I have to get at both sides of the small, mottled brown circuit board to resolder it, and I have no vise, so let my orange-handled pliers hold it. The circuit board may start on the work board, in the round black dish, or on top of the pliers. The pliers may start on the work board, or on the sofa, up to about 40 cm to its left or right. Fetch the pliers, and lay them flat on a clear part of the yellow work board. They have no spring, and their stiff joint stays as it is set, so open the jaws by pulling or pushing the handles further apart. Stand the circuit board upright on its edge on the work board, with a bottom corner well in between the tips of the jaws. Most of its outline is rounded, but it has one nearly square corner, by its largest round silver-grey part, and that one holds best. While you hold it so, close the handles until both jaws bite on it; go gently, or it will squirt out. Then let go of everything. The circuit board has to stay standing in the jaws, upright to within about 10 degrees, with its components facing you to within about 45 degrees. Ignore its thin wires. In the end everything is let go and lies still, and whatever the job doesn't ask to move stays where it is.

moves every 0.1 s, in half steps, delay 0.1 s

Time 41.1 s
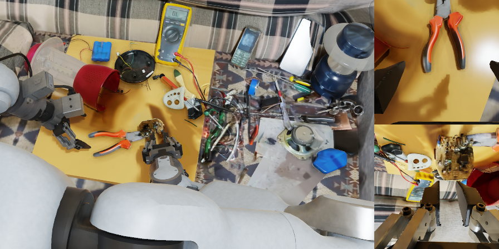C560 R480755392487557581401501483021e561667294 L438761393549587510521500402096e331641374

hold
hold
hold
hold
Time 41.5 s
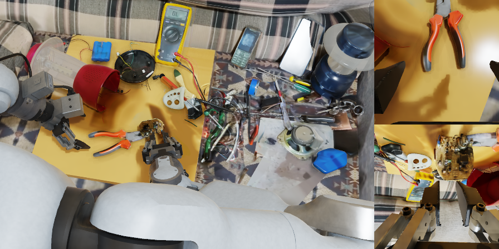C560 R480755392487557581401501483021e561667294 L438761393549587510521500402096e331641374

hold
hold
hold
hold
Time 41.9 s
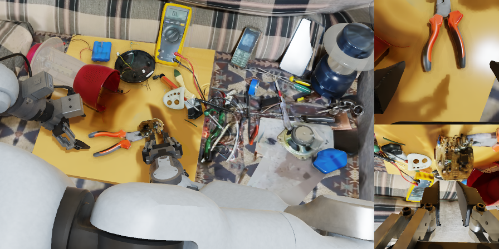C560 R480755392487557581401501483021e561667294 L438761393549587510521500402096e331641374

hold
hold
hold
hold
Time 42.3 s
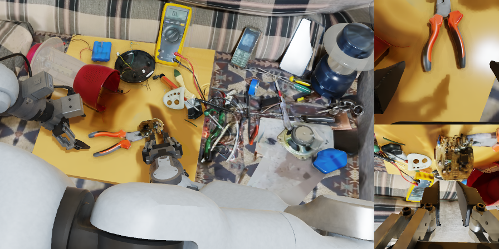C560 R480755392487557581401501483021e561667294 L438761393549587510521500402096e331641374

done
